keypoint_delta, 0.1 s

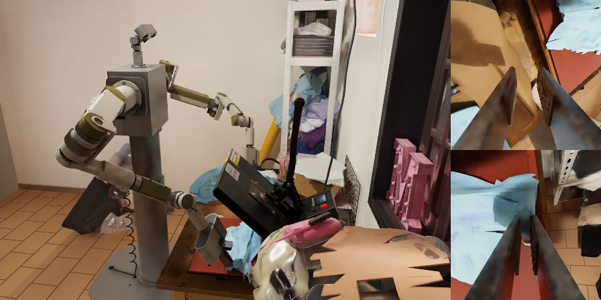R 10 793 1018, 45 88 14, -24 27 -93, 9. L 113 719 1495, -2 89 -45, -52 -40 -76, 22. Camera 905, 0 34 94, 100 0 0

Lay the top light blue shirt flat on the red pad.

R500500500503496513497504487 L500500500497498496502502503
